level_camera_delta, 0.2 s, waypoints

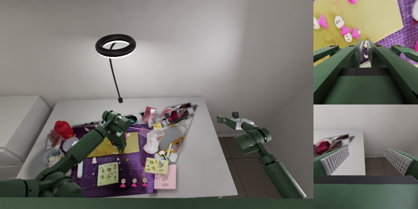R 428 732 556, 3 66 75, 100 -2 -2, 85. L -212 870 408, 0 100 0, 93 0 -37, 9. Base. Camera 905, 1 74 67, 100 -1 0

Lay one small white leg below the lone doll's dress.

L500500498500500500494 B500500500
